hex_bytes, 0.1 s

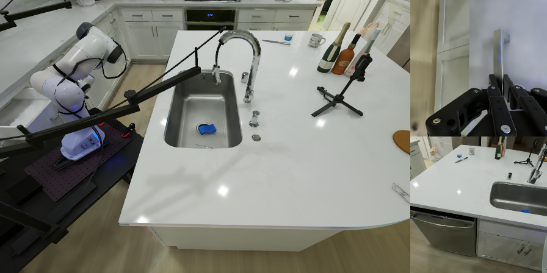R -1021 856 983, -68 57 -46, -64 -77 1, 13. Camera 705, 0 75 66, 100 0 0

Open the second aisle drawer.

7FF7F77F6800800800A14
